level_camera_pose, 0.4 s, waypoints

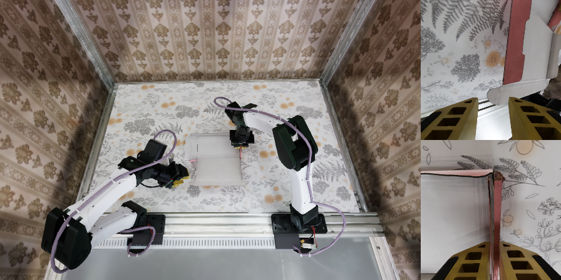R 106 924 503, -1 100 -1, 100 1 -1, 5. L -128 842 320, 62 78 8, 72 -60 35, 26. Camera 946, -3 86 50, 100 3 0
R527731376499600499600501499005 L468710330562578508572440535026

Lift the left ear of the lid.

R527731376499600499600501499001 L470714327564575516572434523031
